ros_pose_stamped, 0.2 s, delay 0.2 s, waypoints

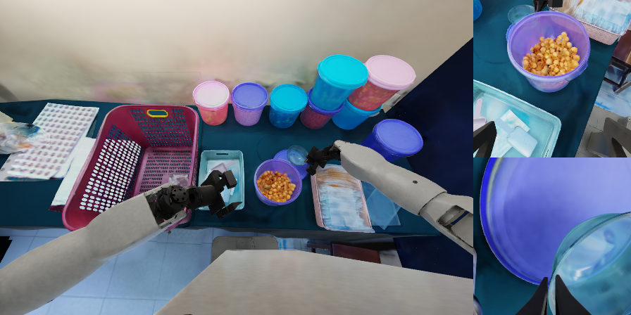R 547 -322 66, 19 28 -94, 56 76 34, 6. L 308 74 342, 30 -68 -67, -91 -41 1, 90. Base. Head 0 63. Camera 160 59 893, 44 0 -90, 0 -100 0
right_pose: {position: {x: 0.5469, y: -0.3220, z: 0.0664}, orientation: {x: 0.305, y: 0.937, z: 0.164, w: 0.048}}
right_gripper: {position: 0.0065}
left_pose: {position: {x: 0.3078, y: 0.0744, z: 0.3419}, orientation: {x: 0.768, y: -0.494, z: 0.340, w: 0.224}}
left_gripper: {position: 0.0895}
base: {forward: 0.0000, left: 0.0000, turn_left: 0.000}
head: {pan: 0.000, tilt: 1.103}

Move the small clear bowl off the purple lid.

right_pose: {position: {x: 0.5779, y: -0.4033, z: 0.0729}, orientation: {x: 0.407, y: 0.898, z: 0.150, w: 0.070}}
right_gripper: {position: 0.0000}
left_pose: {position: {x: 0.3078, y: 0.0746, z: 0.3421}, orientation: {x: 0.769, y: -0.493, z: 0.338, w: 0.225}}
left_gripper: {position: 0.0900}
